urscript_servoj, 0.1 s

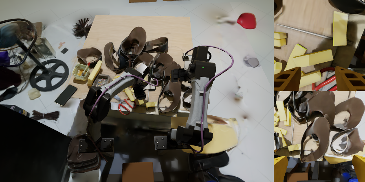R joints -13 77 97 -83 -6 -10, 276 -275 297, 46 1 -89, -2 -100 -2, 93. L joints -41 113 92 -60 9 41, 294 -60 91, 2 -23 -97, -99 -13 1, 46. Camera -145 -29 963, 47 0 -88, -4 -100 -2
servoj([-0.2240, 1.3521, 1.6960, -1.4519, -0.1037, -0.1771]) # right
rq_move(0) # right
servoj([-0.7125, 1.9774, 1.6059, -1.0387, 0.1629, 0.7153]) # left
rq_move(128) # left

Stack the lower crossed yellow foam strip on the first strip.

servoj([-0.7876, 1.9709, 1.5822, -0.9778, 0.1488, 0.6060]) # left
rq_move(126) # left
